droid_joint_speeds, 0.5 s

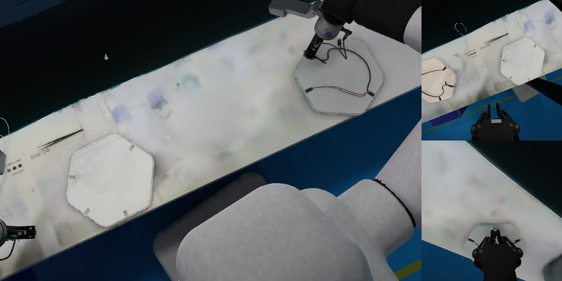R joints 72 76 -102 -87 67 57 17, 348 -444 39, 0 0 -100, 39 -92 0, 9. L joints -126 74 144 -109 -90 68 -3, 335 368 153, 0 0 -100, -50 -86 0, 17. Camera 110 37 1093, 18 -12 -98, -56 -83 0

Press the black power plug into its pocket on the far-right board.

[-0.02, -0.02, -0.01, 0.02, 0.01, -0.03, -0.02, 1.00, 0.00, 0.00, 0.00, 0.00, 0.00, 0.00, 0.00, 0.75]
